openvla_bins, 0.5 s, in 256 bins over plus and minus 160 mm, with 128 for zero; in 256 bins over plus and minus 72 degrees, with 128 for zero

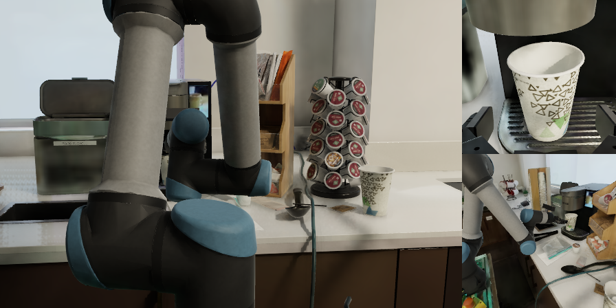R -149 -2 1292, -23 20 95, 97 -4 24, 85. Camera 383, 0 -98 -19

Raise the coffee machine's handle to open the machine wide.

123 41 107 147 128 132 52
